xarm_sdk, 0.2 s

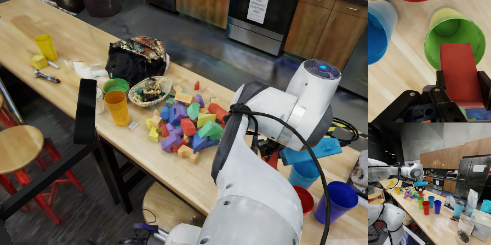R 328 -44 237, 10 6 -99, -64 77 -2, 36. Camera -196 -18 871, 61 31 -73, 44 -90 -1
arm.set_servo_cartesian([328.0, -43.9, 237.3, -179.1, 6.6, -140.4])
arm.set_gripper_position(353)

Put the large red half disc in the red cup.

arm.set_servo_cartesian([298.0, -102.1, 237.4, -180.2, 6.3, -129.7])
arm.set_gripper_position(4)
